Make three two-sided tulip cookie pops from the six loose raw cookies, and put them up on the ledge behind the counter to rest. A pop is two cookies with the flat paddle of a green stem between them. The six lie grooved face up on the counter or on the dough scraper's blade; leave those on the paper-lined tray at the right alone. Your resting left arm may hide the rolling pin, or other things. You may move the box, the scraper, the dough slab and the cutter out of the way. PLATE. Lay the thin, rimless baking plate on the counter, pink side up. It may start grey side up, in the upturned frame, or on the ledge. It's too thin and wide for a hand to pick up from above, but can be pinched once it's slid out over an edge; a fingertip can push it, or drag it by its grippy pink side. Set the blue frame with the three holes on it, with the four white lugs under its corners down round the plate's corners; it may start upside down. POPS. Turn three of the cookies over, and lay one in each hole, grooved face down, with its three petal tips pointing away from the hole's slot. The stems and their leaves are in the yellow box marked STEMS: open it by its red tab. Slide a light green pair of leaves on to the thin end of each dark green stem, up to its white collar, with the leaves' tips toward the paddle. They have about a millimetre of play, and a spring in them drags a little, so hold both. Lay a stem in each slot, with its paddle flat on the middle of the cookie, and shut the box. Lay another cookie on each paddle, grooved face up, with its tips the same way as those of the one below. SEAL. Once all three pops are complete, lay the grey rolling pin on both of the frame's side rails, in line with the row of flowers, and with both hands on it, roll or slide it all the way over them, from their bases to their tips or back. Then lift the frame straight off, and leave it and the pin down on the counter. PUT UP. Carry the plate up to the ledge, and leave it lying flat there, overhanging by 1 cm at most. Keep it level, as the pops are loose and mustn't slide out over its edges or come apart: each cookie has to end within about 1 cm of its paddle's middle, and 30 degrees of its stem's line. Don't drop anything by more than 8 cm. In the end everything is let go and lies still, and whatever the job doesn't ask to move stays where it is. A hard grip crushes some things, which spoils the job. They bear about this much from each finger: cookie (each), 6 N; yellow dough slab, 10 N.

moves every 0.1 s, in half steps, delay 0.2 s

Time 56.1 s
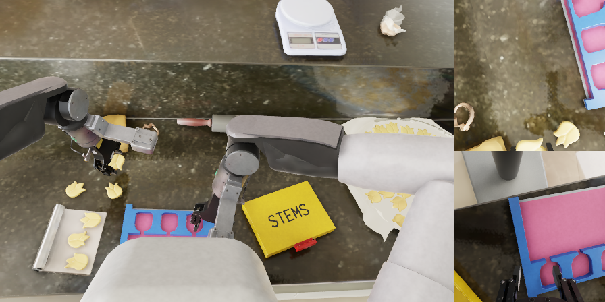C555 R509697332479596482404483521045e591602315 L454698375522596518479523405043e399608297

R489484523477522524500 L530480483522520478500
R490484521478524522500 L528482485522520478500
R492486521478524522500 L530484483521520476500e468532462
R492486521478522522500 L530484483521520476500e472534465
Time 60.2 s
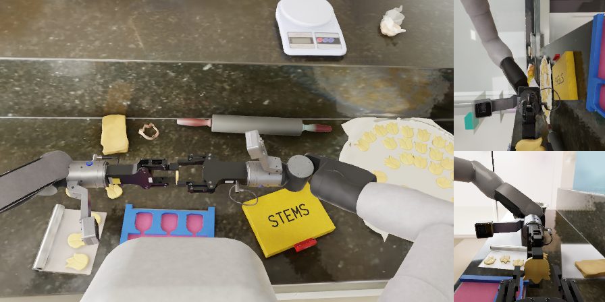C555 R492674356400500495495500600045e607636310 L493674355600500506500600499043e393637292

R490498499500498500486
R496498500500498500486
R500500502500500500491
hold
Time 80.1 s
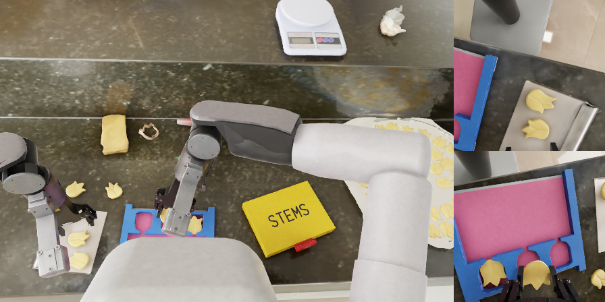C555 R487698340473595483405477519034e575608323 L438700332507600503405507468057e382619270

R500506500511492489500 L498502498
R504510502514488483500 Le506474505
R500512498514486481500e452474497 Le506468505
R500510500514488481500e450474495
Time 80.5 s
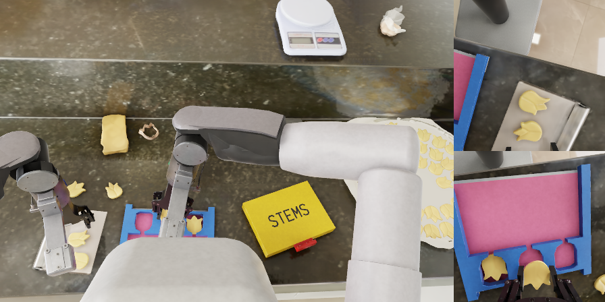C555 R487700340483598489402484511034e569606324 L436701332500600500406500467057e383618274

R502510504516488482500
R502510502514488483500
R502506500507492491500 Le506476503
Le506478503
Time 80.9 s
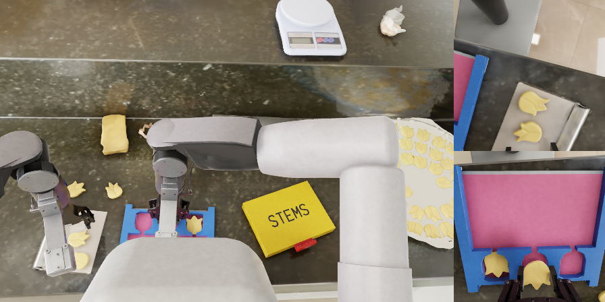C555 R487702340496600498400496501034e561602323 L436701331499600500406499467057e384615274

R500498504
R500498504
R500498504
hold
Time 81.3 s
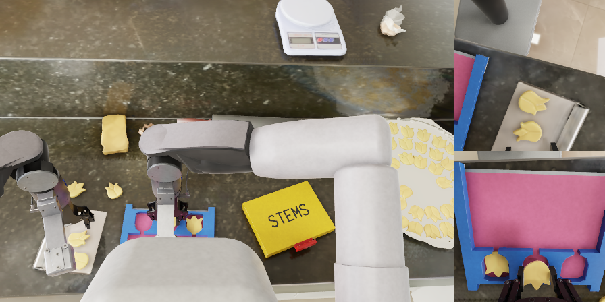C555 R487703339499600500400499498034e558602323 L436701332499600500406499467057e384613274

hold
hold
hold
hold
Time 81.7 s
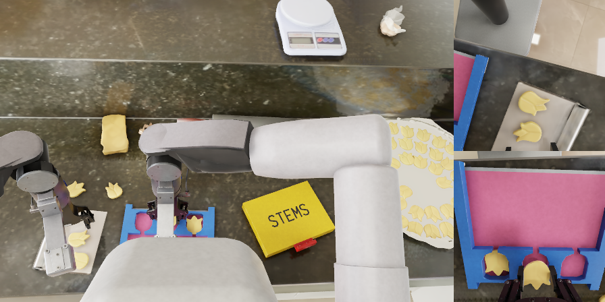C555 R487703340499600500400499498034e558602323 L436701331499600500406499467057e384612274

R502506500 L502504498
R502512498500498498500 L502506498
R502516498 L502508498
R500514496500496500500 L500508498
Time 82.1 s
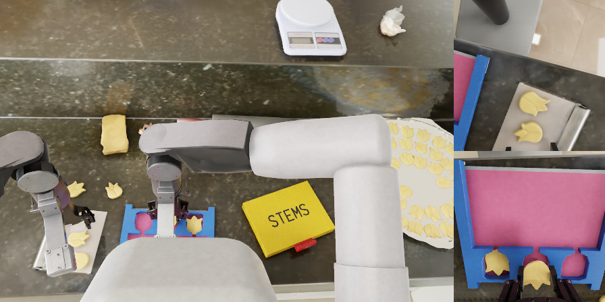C555 R488703340499600500400499498034e558602323 L436701331500600500406500467057e384612274

R500508498 L500512496
R500504496 L501514494
L501512494e502492502
L500510496e502492502
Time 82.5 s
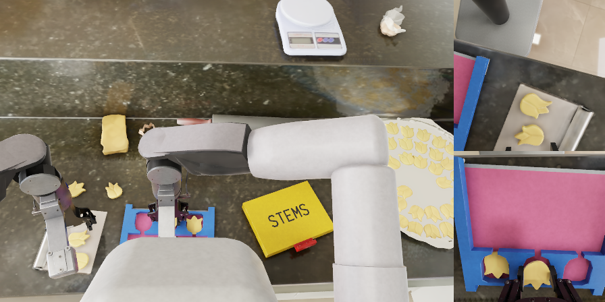C555 R488705340500600501400500496034e557602323 L437703331500600500406500467057e384612275

L500510498
L500508498
L500510496500502500500
L502514496
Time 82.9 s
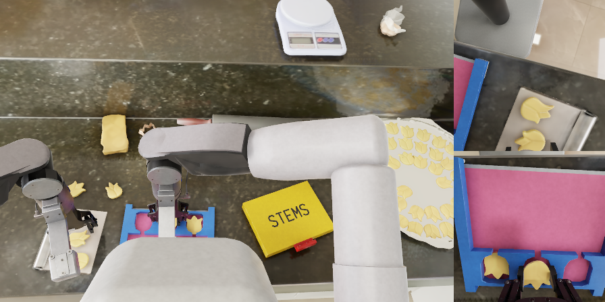C555 R488705340500600500400500496034e557603323 L437704330500600500406500467057e385612275

L501512494
L498512496
L498512500
L498510500
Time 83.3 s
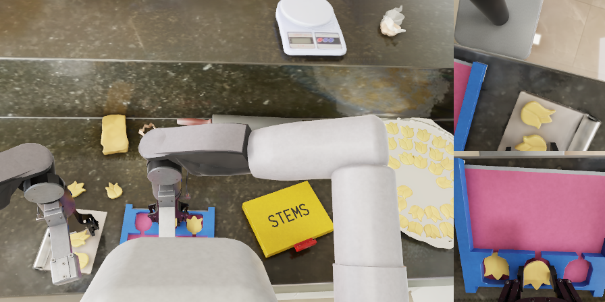C555 R488705340500600500400500496034e557603323 L438706330500600500405500468057e385612275

L498508500
L498508500
L498508500
L498508500
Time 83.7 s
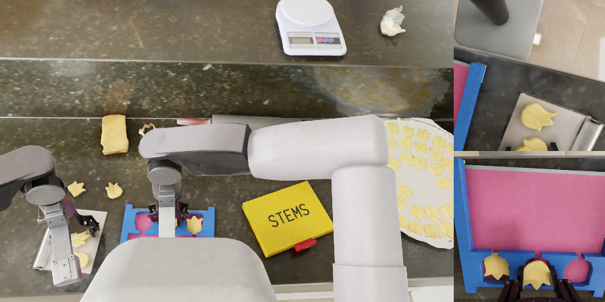C555 R488705340500600500400500496034e557603323 L438708329500600500405500468057e385613276

L498508502
L500500500
L500500500
L500498500
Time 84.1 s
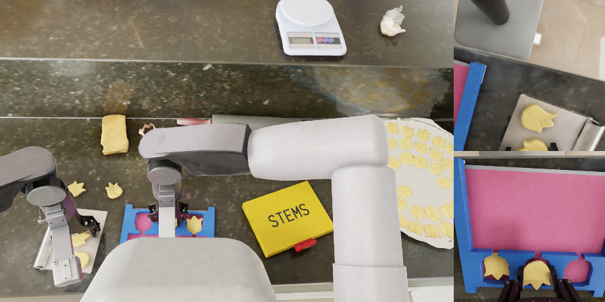C555 R488705340500600500400500496034e557603323 L438709330500600501405500468057e385613276

hold
hold
hold
R500500500500500500506 L498500502500500500484
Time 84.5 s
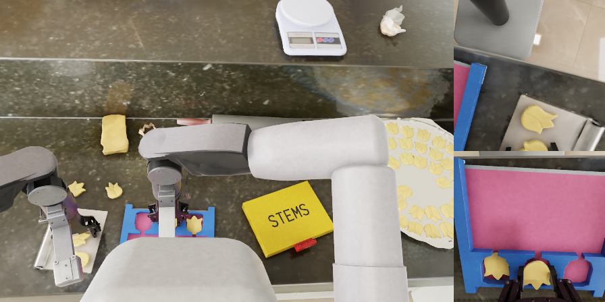C555 R488705340500600500400500496034e557603323 L438709329500600500405500468057e385613277

R500500500500500500506 L498500502500500500484
R500500500500500500505 L500500500500500500489
hold
hold
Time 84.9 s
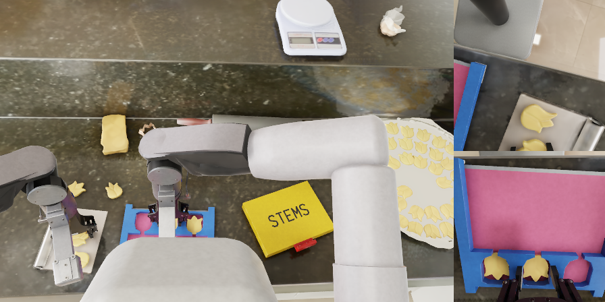C555 R488705340500600500400500496039e558603323 L438709330500600500405500467043e385613277

hold
R500472500500500502500 L500496500
R500446500500500504500 L500494500
R495444506502498518500 L502470500500500498500
R495460506505496531500 L504450500498498496500
